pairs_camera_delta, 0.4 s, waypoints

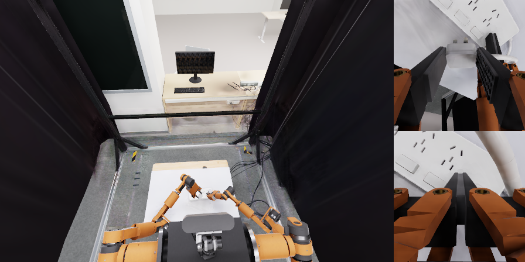R 97 568 1445, -31 29 91, 77 -48 42, 0. L 19 540 1351, 35 66 67, 63 -70 35, 34. Camera 1511, 0 -65 -76

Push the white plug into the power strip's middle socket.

R: position x=+1 y=+3 z=+1 rotation rx=-0.5 ry=+0.3 rz=-0.3 | L: position x=+0 y=-1 z=+3 rotation rx=-0.8 ry=-0.1 rz=-1.7 grip=-34
